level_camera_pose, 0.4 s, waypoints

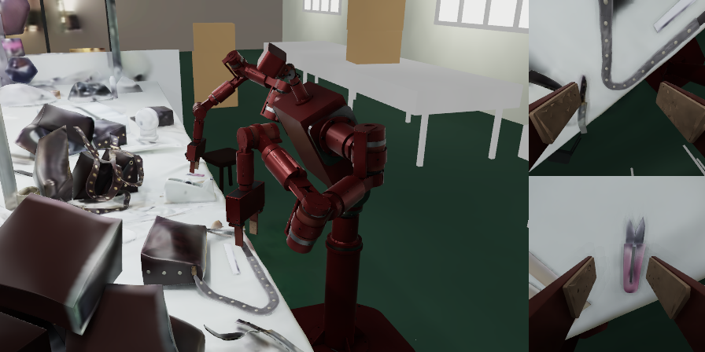R -343 810 2325, -15 99 5, 24 -1 97, 48. L -50 639 1264, 0 100 0, 46 0 89, 74. Base. Head -22 60. Camera 853, 0 34 94, 100 0 0
R414703831485599505524499597048 L488660566500600500546500589074 B500500500 E500500

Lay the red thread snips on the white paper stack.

R416708835480598507533500595048
